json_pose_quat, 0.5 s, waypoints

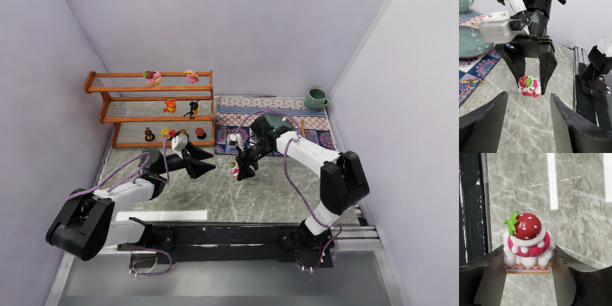R 232 -50 124, -21 75 -63, 92 -8 -39, 50. L 235 58 219, 23 -97 11, -94 -20 27, 54. Camera -122 8 859, 52 -2 -86, -2 -100 2
{"right": {"position": [0.232, -0.050, 0.124], "rotation": [0.397, -0.716, -0.551, -0.161], "gripper": 0.050}, "left": {"position": [0.235, 0.058, 0.219], "rotation": [0.535, 0.576, -0.339, 0.517], "gripper": 0.054}}

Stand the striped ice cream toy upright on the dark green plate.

{"right": {"position": [0.227, -0.030, 0.147], "rotation": [0.472, -0.612, -0.587, -0.240], "gripper": 0.007}, "left": {"position": [0.232, 0.057, 0.213], "rotation": [0.542, 0.581, -0.335, 0.506]}}
